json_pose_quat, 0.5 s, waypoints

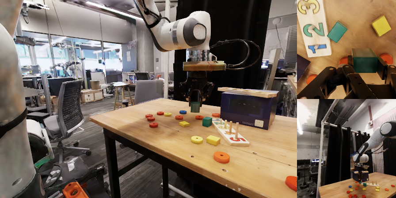R 603 32 80, 1 2 -100, -62 78 1, 37. Camera 65 -305 231, 63 75 -20, 76 -65 -3
{"arm": {"position": [0.603, 0.032, 0.080], "rotation": [0.006, -0.329, 0.944, 0.007], "gripper": 0.037}}

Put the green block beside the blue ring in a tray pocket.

{"arm": {"position": [0.683, -0.096, 0.199], "rotation": [0.007, 0.004, 0.997, 0.073], "gripper": 0.000}}
